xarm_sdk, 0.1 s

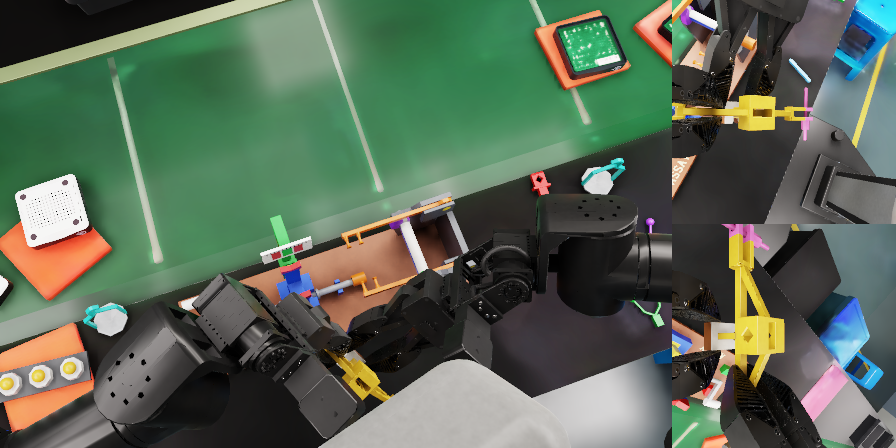R 245 -23 191, -9 76 -64, 74 49 47, 28. L 251 5 235, -15 -33 -93, -41 88 -25, 8. Camera 153 38 1142, 28 -9 -96, -32 -95 0
right.set_servo_cartesian([244.9, -22.5, 191.2, 143.8, -37.4, 147.4])
right.set_gripper_position(256)
left.set_servo_cartesian([250.5, 4.8, 235.5, -165.2, -15.3, -158.7])
left.set_gripper_position(72)

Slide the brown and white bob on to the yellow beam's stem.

right.set_servo_cartesian([245.2, -22.3, 191.1, 143.8, -37.4, 147.4])
right.set_gripper_position(125)
left.set_servo_cartesian([250.7, 5.0, 235.4, -165.2, -15.3, -158.7])
left.set_gripper_position(0)
